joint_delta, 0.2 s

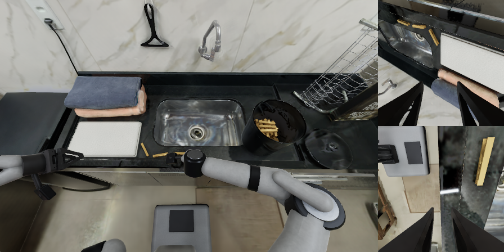R joints -82 46 -78 -127 25 70 -53, 387 -77 74, 0 0 -100, 100 -3 0, 26. L joints 52 97 93 -94 50 -86 -99, 377 341 236, 43 -46 -78, 0 86 -51, 49. Torso joints 589. Base. Camera 215 -55 749, 48 -1 -87, -1 -100 0

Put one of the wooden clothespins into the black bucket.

R500500500500500500500501 L500500500500500500500501 B508506499
